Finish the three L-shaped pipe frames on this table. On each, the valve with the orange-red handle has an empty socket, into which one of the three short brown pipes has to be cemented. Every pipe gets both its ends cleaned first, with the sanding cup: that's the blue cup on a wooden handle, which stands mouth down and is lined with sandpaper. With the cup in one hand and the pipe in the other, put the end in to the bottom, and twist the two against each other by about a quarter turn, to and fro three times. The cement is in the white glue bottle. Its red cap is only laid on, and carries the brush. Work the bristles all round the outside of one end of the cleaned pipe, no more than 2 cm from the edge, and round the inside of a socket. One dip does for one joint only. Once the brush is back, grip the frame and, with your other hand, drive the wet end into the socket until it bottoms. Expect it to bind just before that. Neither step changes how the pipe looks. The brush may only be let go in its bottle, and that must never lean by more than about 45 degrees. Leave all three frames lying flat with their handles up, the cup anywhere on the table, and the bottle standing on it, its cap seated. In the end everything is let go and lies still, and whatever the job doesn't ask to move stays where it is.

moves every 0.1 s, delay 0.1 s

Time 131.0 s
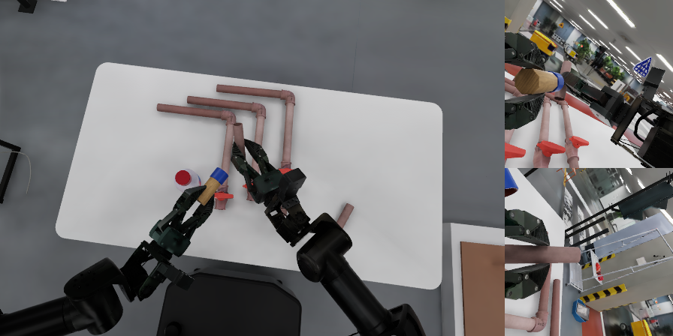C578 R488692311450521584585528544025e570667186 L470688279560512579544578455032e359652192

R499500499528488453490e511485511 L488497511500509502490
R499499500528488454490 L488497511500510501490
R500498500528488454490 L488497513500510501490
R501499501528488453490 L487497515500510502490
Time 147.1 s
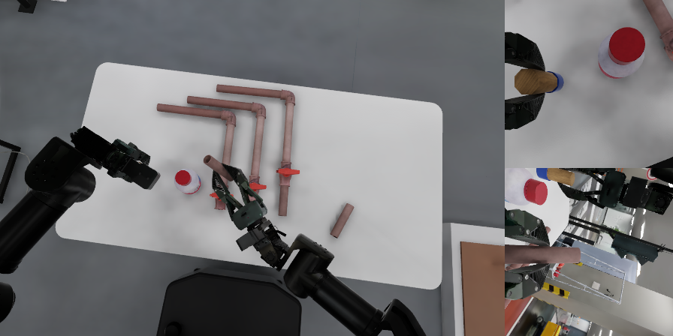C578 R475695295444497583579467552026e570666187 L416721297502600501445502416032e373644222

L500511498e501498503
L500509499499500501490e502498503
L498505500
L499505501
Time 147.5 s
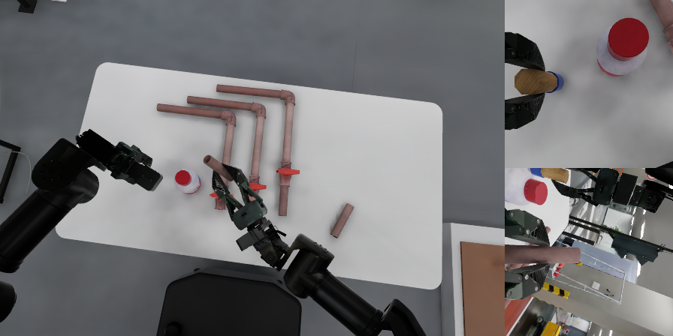C578 R475695295444497583579467552026e570666187 L416725297501600500445501416032e374644223

L499507500
L499505500
L499503499
L500502499
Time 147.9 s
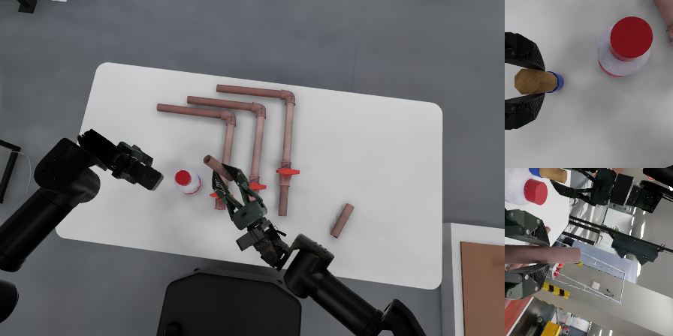C578 R475695295444497583579467552026e570666187 L416726297501600500445500416032e374645223

L500502499
L500502499
L500502499
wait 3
L500502499500500500527
L500502499500500500527
L500501499500500500525
L500499500500500500511
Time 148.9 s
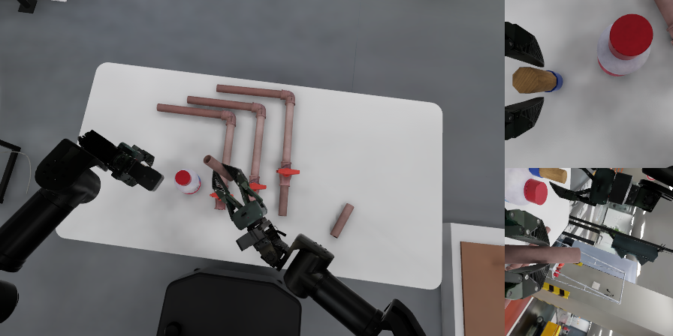C578 R475695295444497583579467552026e570666187 L416727297501600500445500416051e374645223

hold
hold
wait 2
L501493500500499499500
L502486499501498498500
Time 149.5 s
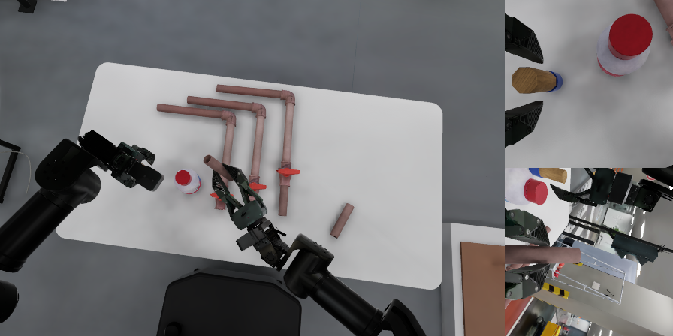C578 R475695295444497583579467552026e570666187 L416726296501600500446500416057e373644223

L504477498501495495500
L506473496501493492500
L508474495502491489500
L509476495503489488500
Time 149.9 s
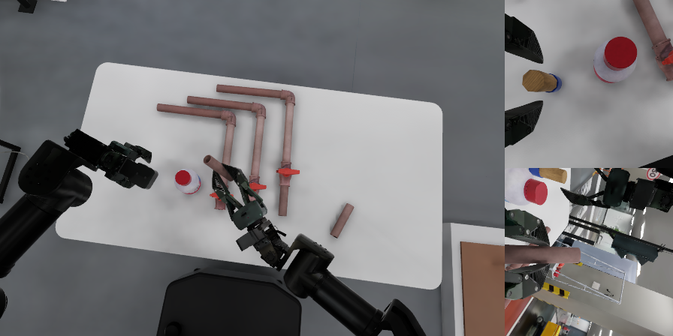C578 R475695295444497583579467552026e570666187 L418718296510600502453506412057e370643220

L510484494503488487505
L511490494503488486505
L509495492502487486505
L509495492502487486500
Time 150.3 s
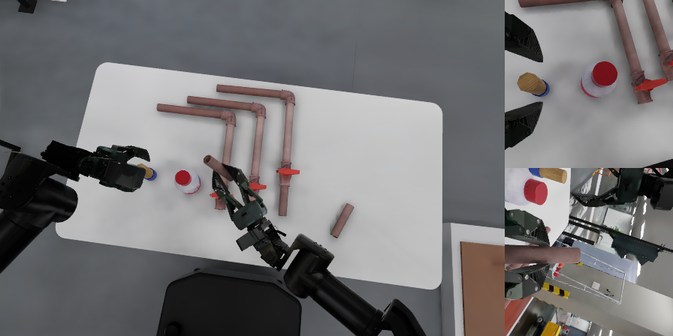C578 R475695295444497583579467552026e570666187 L423711294528596510472518406061e363641213

L509495492503487486500
L509495492503487486500
L509495492502488487500
L509495492502488487500
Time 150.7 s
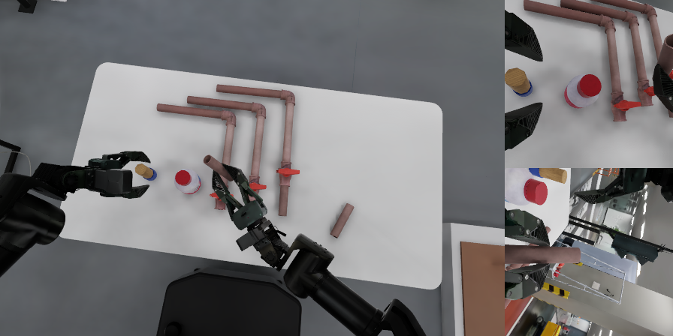C578 R475695295444497583579467552026e570666187 L427709292544587521495526404062e357640204

L509495493502487486500
L508495492502487486500
L508496492502487486505
L509496492502487486505e492498478
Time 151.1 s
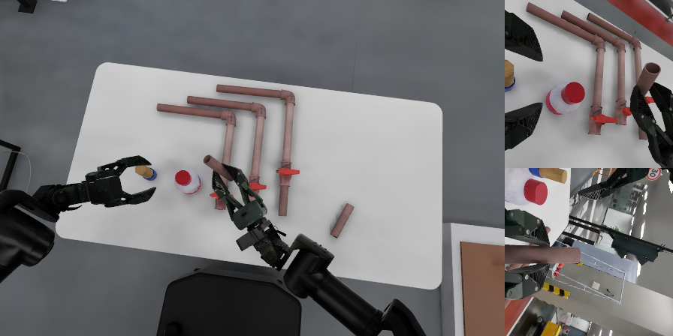C578 R475695295444497583579467552026e570666187 L431705290556576534519528406063e352637196

L508497491502488486505e494500478
L509497491502488486500
L508501492502487487500
L508503492502487486500
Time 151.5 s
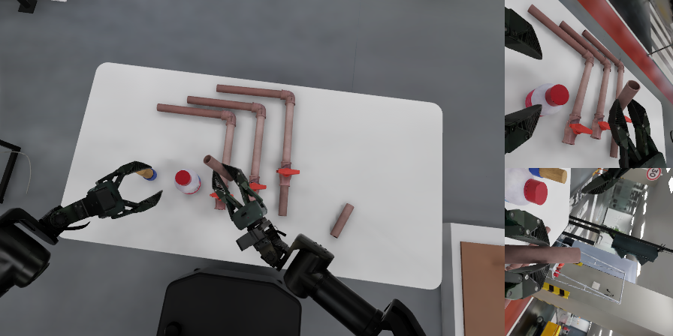C578 R475695295444497583579467552026e570666187 L435703288562562548541527413068e350637188

L509507491501487485500
L508510492501487486500
L508511492502487486500
L508510493502487485500
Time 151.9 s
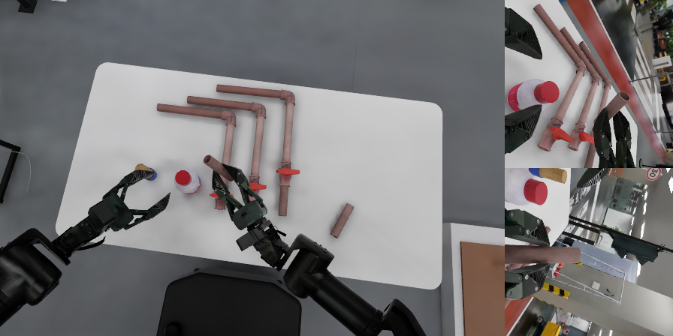C578 R475695295444497583579467552026e570666187 L439704286563546562561519423068e351643180

L506512493501488486500
L505511494501490489500
L504509496501491491500
L504507496501492492500
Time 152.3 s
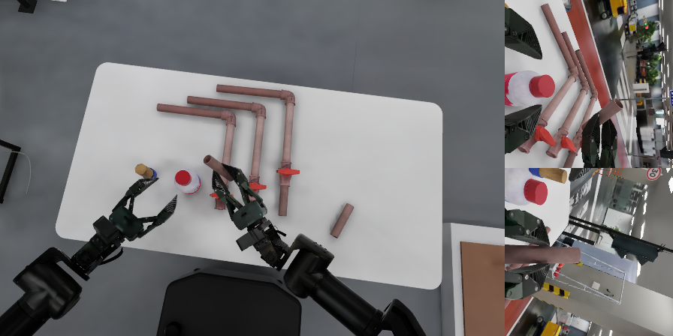C578 R475695295444497583579467552026e570666187 L442707284560533573575509435068e357653170

L504508496501492492500
L502507497501494494500
L502506497500495495500
L501504498500496496500
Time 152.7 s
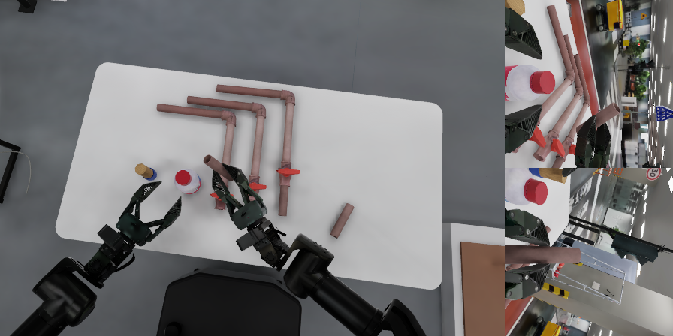C578 R475695295444497583579467552026e570666187 L443709283556526579581503442068e362660165

L501504498500498497500
L499503499
L499502499
L500502499
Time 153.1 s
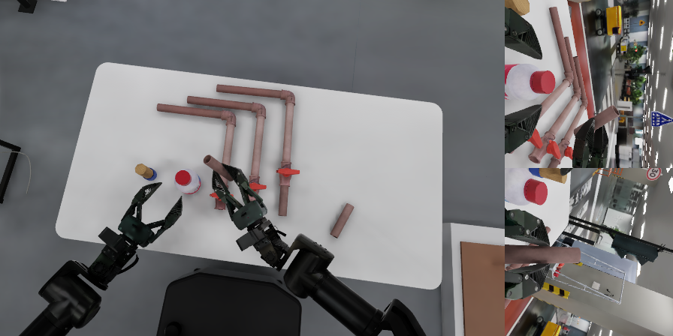C578 R475695295444497583579467552026e570666187 L443709283554524581583500444068e364661164

hold
hold
hold
hold
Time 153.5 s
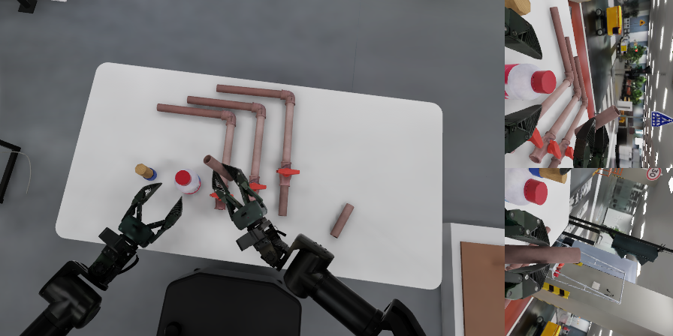C578 R475695295444497583579467552026e570666187 L443710283554524581583500444068e364662164

L503504504
L505507508
L508508513
L509508515
L508507514
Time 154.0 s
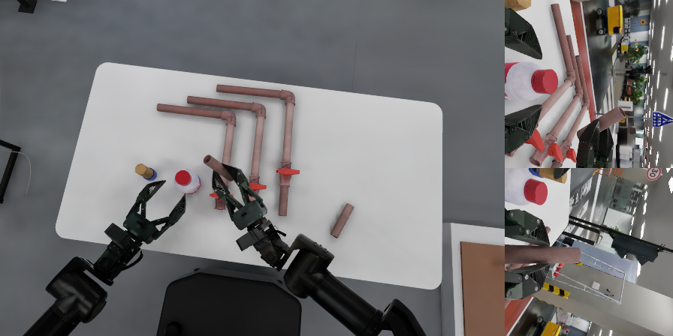C578 R475695295444497583579467552026e570666187 L446714287554524581583500444068e367665166

L505504510
L504502508500500501494
L505502508500500501494
L505501508501500500495
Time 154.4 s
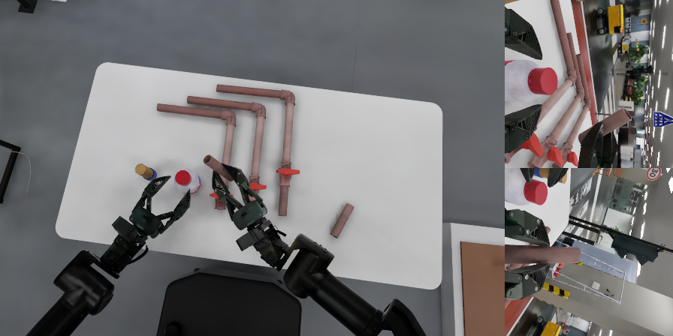C578 R475695295444497583579467552026e570666187 L448715289554525580583500444066e370668168

L504501507
L503500506
L503499507
L503500507
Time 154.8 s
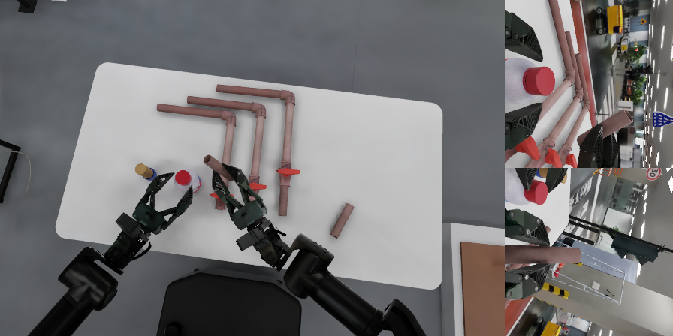C578 R475695295444497583579467552026e570666187 L449716292554524581583500444063e372669170

L502500505500500500460
L501499502500500500460
L500499501500500500460
L500499501500500500460
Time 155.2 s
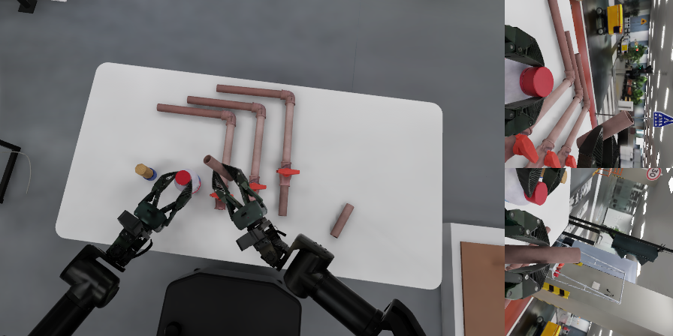C578 R475695295444497583579467552026e570666187 L450716293554524581583500444042e373670171

L500499501500500500460
L500499501500500500460
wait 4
L500492501
L500485501
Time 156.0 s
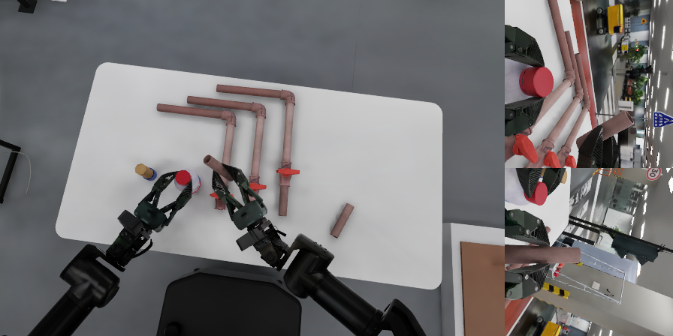C578 R475695295444497583579467552026e570666187 L450716293554524580583500444042e372670171

L499471501
L499463499
L500449500500499498490
L500443500499499496490
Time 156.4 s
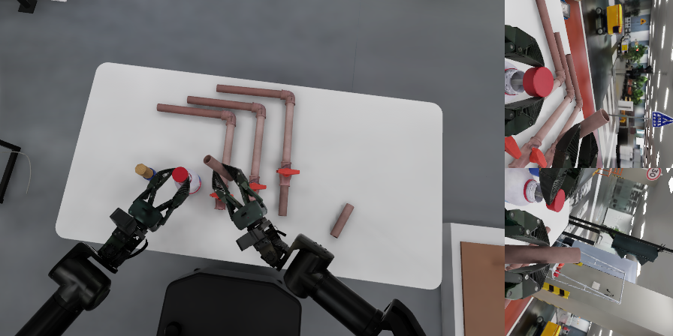C578 R475695295444497583579467552026e570666187 L450704293554525580583499444042e368666172

L501443501497499493490
L501449503495498491490e498498500
L502457507493497488490e506507501
L502461510492496484490
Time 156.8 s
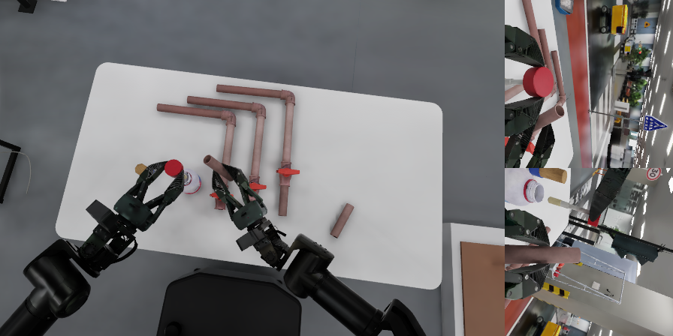C578 R475695295444497583579467552026e570666187 L451684293555525580583486446042e364662173

L503466513492496483490
L503469514492496484490
L504473513491496484490
L503475513491495484490
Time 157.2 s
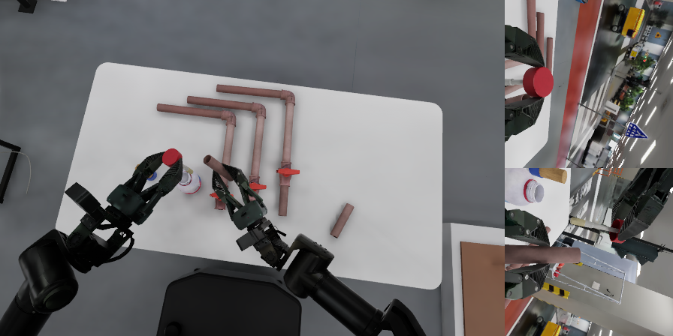C578 R475695295444497583579467552026e570666187 L454670298557522579578456456042e369667176

L504482511493496488490
L504488508495497491490
L503496505497498494490
L503501502499499497490
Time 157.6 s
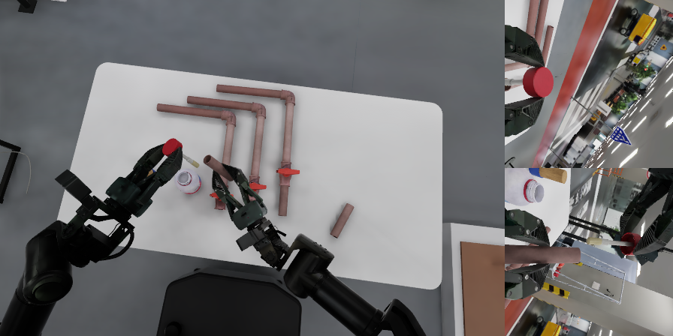C578 R475695295444497583579467552026e570666187 L455665301557521580573443462042e372670180

L501502501
hold
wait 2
L503505499
L507510496
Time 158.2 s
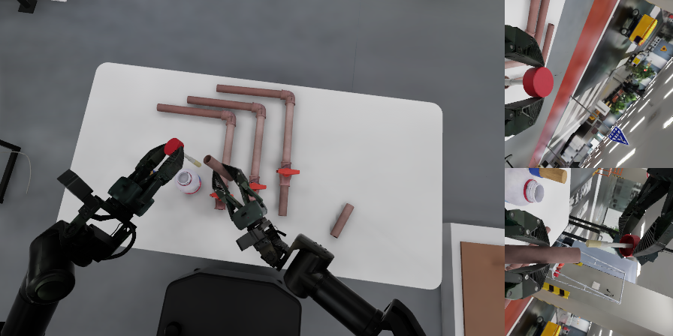C578 R475695295444497583579467552026e570666187 L456665301557520580573442463042e374671179

L508514496
L507513498
L504510503
L504507507
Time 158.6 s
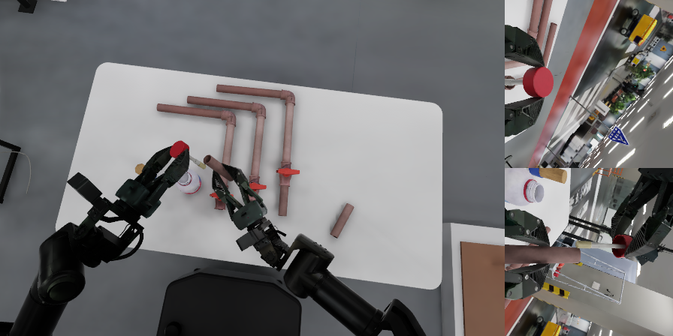C578 R475695295444497583579467552026e570666187 L459670300557520580573442463042e376672179

L498505507
L493505504
R498499499 L495504506
L500502509
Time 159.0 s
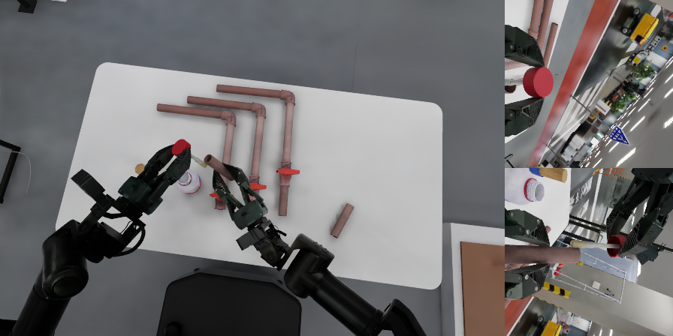C578 R475695295445497583579467552026e570666187 L458672302557520580572442463042e376673180

L501502509
L499503508
L502500506
L506497505
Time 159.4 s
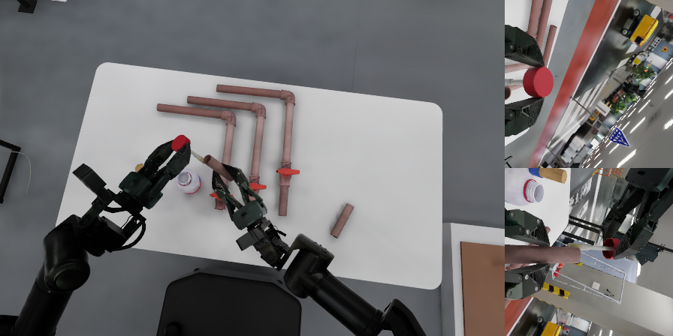C578 R475695295444497583579467552026e570666187 L458673305557520580573442463042e377673182

L506498507
L505499509
L507497504
L508495499
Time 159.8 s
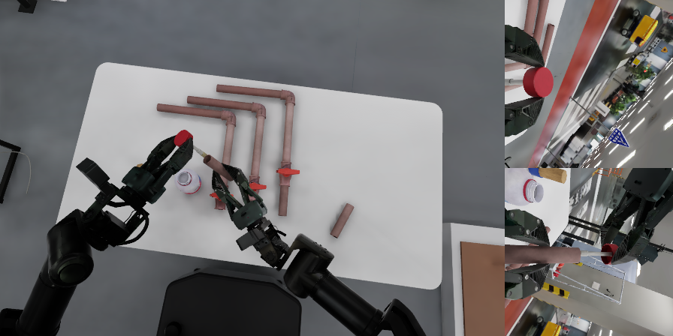C578 R475695295444497583579467552026e570666187 L460672308556520580573442463042e379673185

L509496501
L510495504
L509494499
L506495494
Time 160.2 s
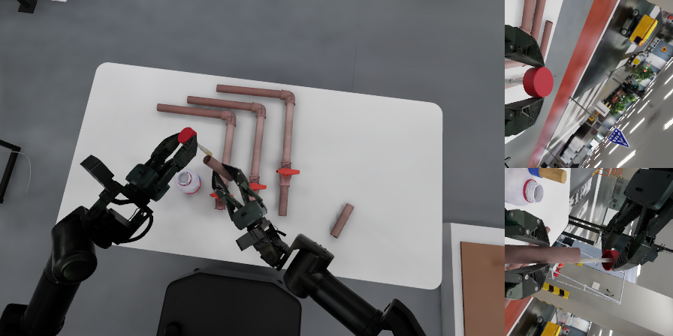C578 R475695295444497583579467552026e570666187 L462671309556520580573442463042e380674187

L508495495
L511495497
L508496494
L501496492
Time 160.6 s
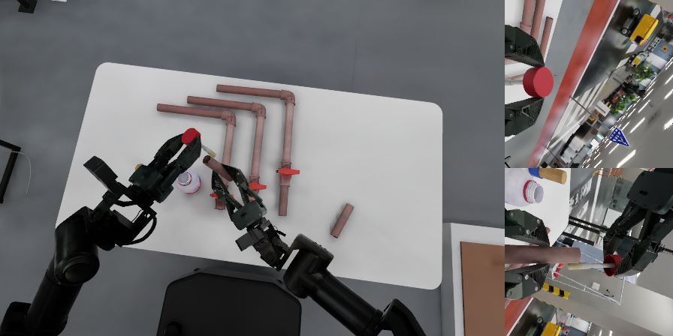C578 R474695295444497583579467552026e570666187 L465669308557520580573442463042e381674187

L501497491
L504496493
L500498493
L496501492
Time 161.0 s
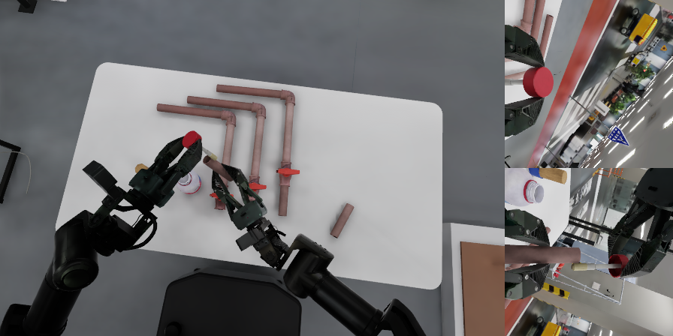C578 R474695295444497583579467552026e570666187 L466667305557520580573442463042e381675186

L496501491e500502490
L499498491e502503492
L496501494
L492505498
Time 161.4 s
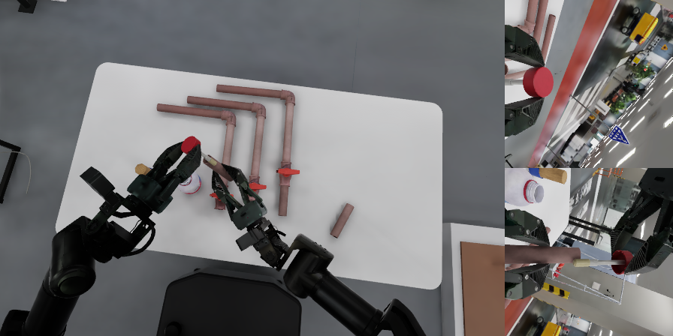C578 R475695295444497583579467552026e570666187 L465667302557520580572442463042e381675183

L492505495
L493503492
L493504497
L493505503
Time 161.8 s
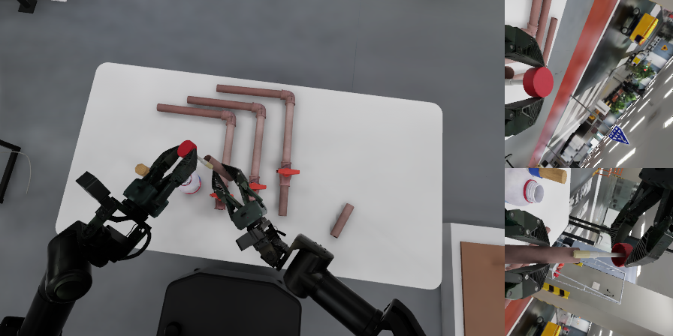C578 R475695295444497583579467552026e570666187 L463668300557520580572442463042e379674180

L491506502
L489506498
L490507503
L496505507
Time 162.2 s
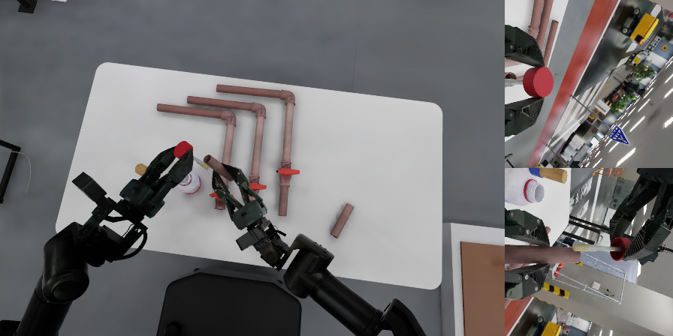C578 R475695295444497583579467552026e570666187 L460670300557520580572442463042e378674179

L495505507
R498500499 L492506504
R498501498 L491505504
R499500499 L492504505
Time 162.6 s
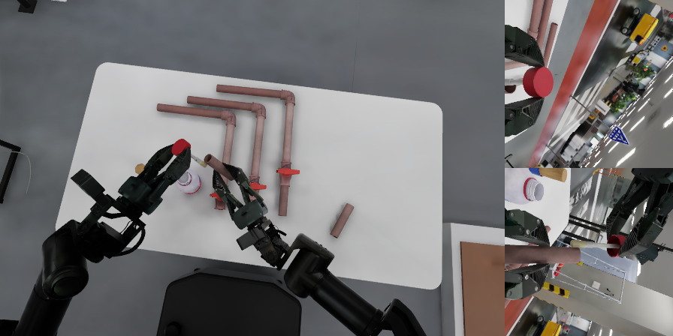C578 R475695295445497583579467551026e570666187 L458671302557520580572442463042e377673179

R499500499 L490496507
L486487509
L489489508
L495496504
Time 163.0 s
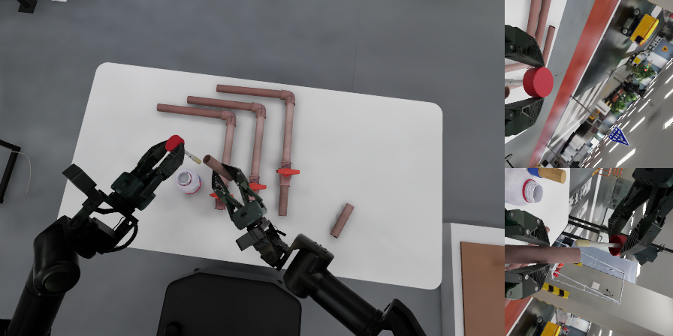C578 R475695295444497583579467552026e570666187 L455669305557520580572442463042e376672181

hold
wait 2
R504502499 L498499501501501502490
R507504498498500499490 L497496501503503503490
R514509496496500499490 L496494501506506505490
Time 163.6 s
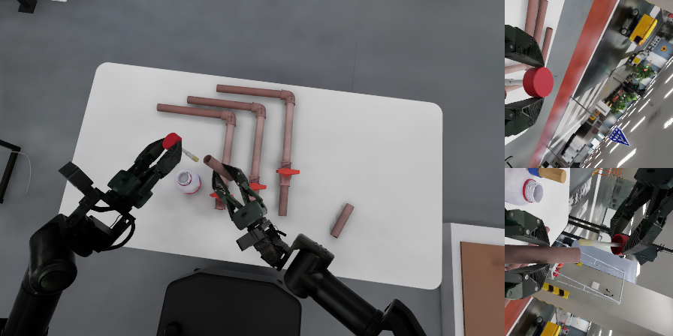C578 R475695295444497583579467552026e571666187 L454668305558520579573443461042e374671181

R518510494494500499490 L495494501508507507490
R524512491492500498490 L498497499510509509490
R527512488490499498490 L501500496511511510490
R530511486489499498490 L505507492511511510490
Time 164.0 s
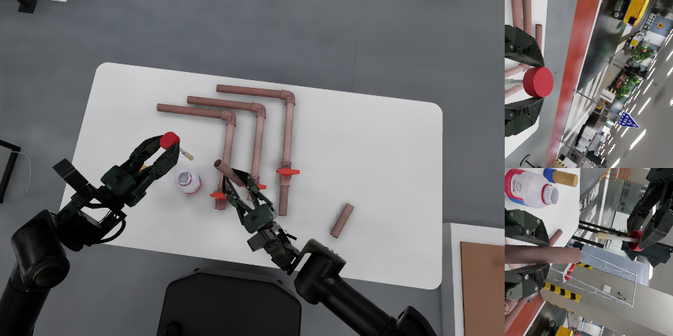C578 R482700292444507582578471555026e577663183 L454666304565516574572457446042e370667183

R530510485488500498490 L508511489511511510490
R529509485488500498490 L510515487510511511490
R529508485488499497490 L509515487510511511490
R530507486488499497490 L510514487511512510490
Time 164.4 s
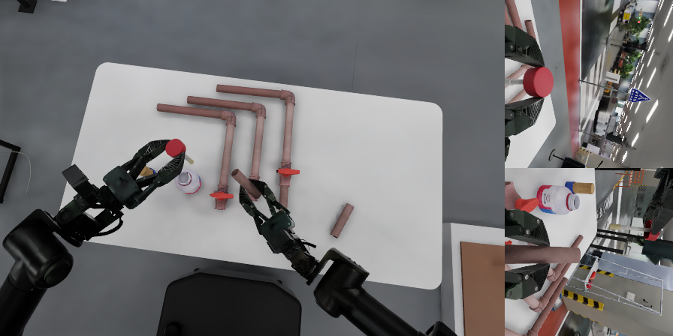C578 R495706284443525578576480562026e587654177 L457670300575515564566480427042e365663184

R530506486488500497490e518481484 L510515487511512510490
R529506486488500497490e516482484 L510514487511511511490
R528507485487500498490 L510512488511511510490
R529508485487500498490 L510512488511512510490
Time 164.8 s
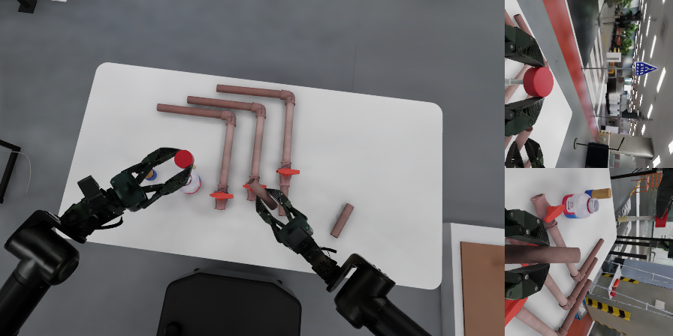C578 R505709278444540573575488565026e594647172 L461674295582517555555500417042e364661185

R529507486488500497490 L509513488511512510490
R526505488490500497490 L509512488511512510490
R523503490492499498490 L509513488511511511490
R516502494494499499490 L509512489511511511490
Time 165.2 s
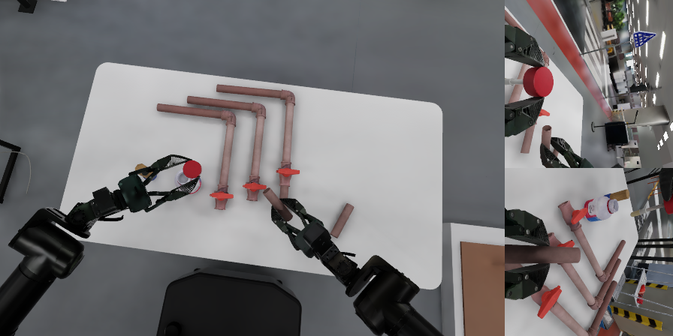C578 R515713272445553564575497567026e598639169 L465679290588521543539521410042e363659188

R512501497496500499490 L510511488511512510490e504502507
R506499500 L510511488511512510490e505503507
R503498501 L510511488511511509490
R501498502 L510511489512511510490
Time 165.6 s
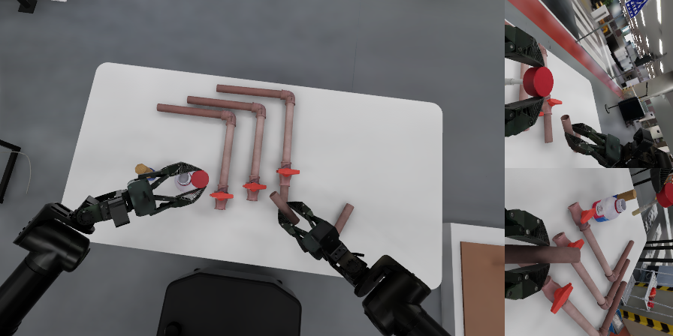C578 R519714270445557561574500567026e600637168 L469684285590528532519540410042e364659191

R501498502 L510512488511512510490
R501498502 L510512488511512510490
R501498502 L510513488512512510490
L512515486511512510490
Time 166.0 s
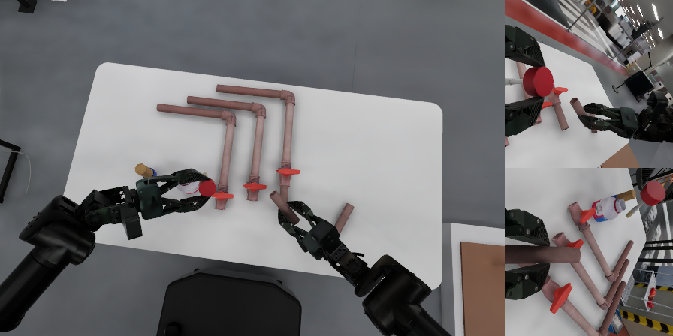C578 R519714270445557561574500567026e600637168 L473689279590537522497556417042e365659195

L512516486511512510490
L512518484511512510490
L513520484511512510490
L514521483511512510490
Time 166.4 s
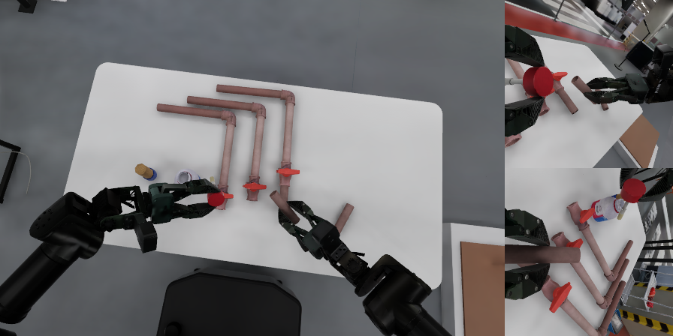C578 R519713270445557561574500567026e600637168 L478697273586549513472568432042e368660199

L513520483511512510490
L513520482511512510490
L514520482512512509490
L515520482512512509490
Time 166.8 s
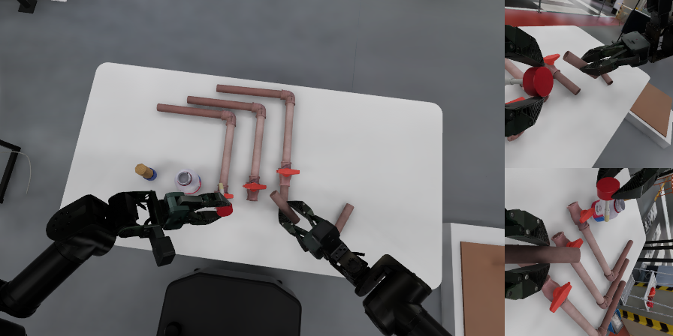C578 R519713270445557561574500567026e600637168 L482705267581558509454572447042e370661201

L514520482511512510490
L514519481511512510490
L515518482511512509490
L515519481511513509490
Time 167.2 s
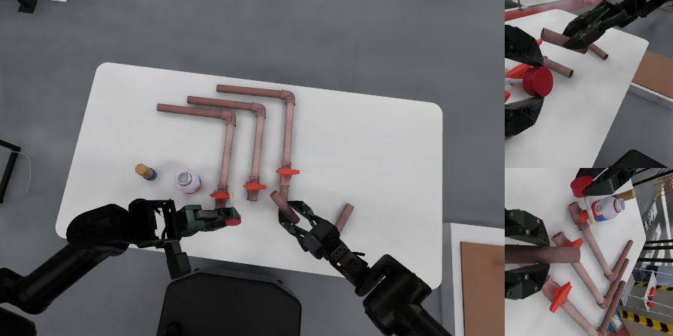C578 R519713270445557561574500567026e600636168 L487714260573568506437571468042e374663204

L514519482511512510490
L509511489507507506490
L507510491505506504490
L505513494506506505490
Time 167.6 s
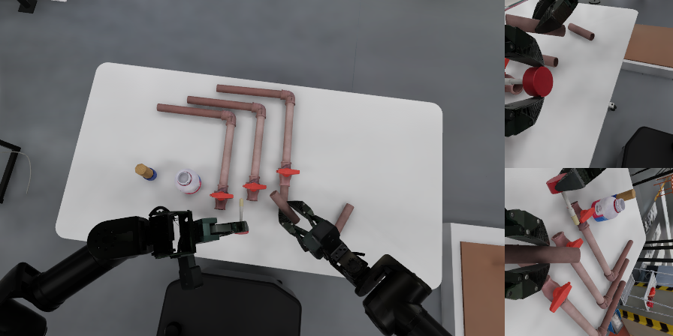C578 R519713270445557561574500567026e600636168 L492720255566575506426566486042e378665206

L506514492505506505490
L503509496503504503490
L501508498502503502490
L501508499503502502490
